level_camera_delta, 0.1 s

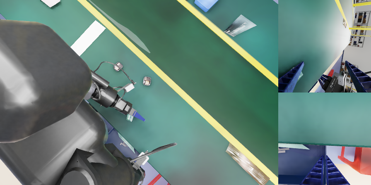R -6 995 -184, 25 94 25, 76 -3 -65, 7. L -1 890 35, 78 45 -43, 40 -89 -22, 101. Camera 944, 0 99 17, 100 0 0

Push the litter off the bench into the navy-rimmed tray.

R488502509501500503493 L490501471500511500501
